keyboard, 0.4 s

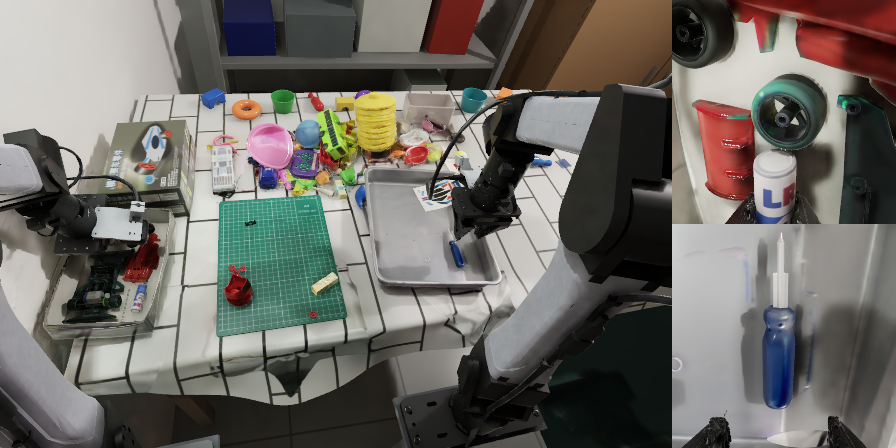R 286 503 410, 1 100 0, 100 -1 8, 39. L -385 556 398, -4 94 34, 10 34 -93, 14. Camera 578, 6 77 64, 100 -7 0

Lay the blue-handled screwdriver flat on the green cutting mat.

R> f37 w4 i1 x1 L> f1 z9
